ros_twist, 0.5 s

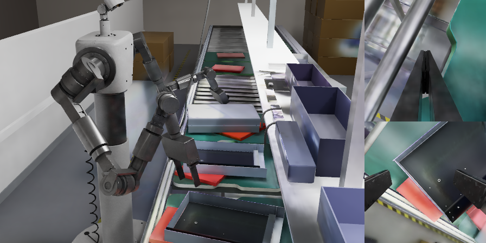R 403 -423 152, 27 1 -96, 62 -77 16, 94. L 546 811 9, 44 21 -88, 42 -91 -1, 0. Camera 518 -1776 872, -10 93 -34, 99 10 0

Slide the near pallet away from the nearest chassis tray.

right_twist: {linear: {x: 0.000, y: 0.000, z: 0.000}, angular: {x: 0.00, y: 0.00, z: 0.00}}
right_gripper: {position: 0.094}
left_twist: {linear: {x: 0.000, y: -0.057, z: 0.001}, angular: {x: 0.00, y: 0.00, z: 0.00}}
left_gripper: {position: 0.000}
